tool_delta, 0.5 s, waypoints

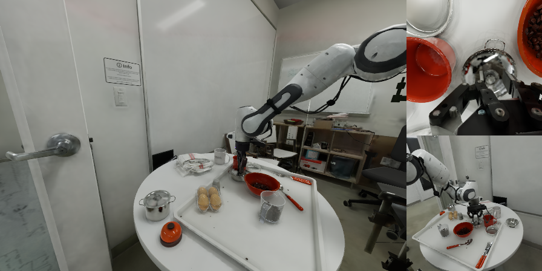R 219 370 720, 2 100 -2, -1 -2 -100, 32. Camera 436, 1 24 97, 100 -2 0

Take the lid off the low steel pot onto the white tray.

R496496501502499500468
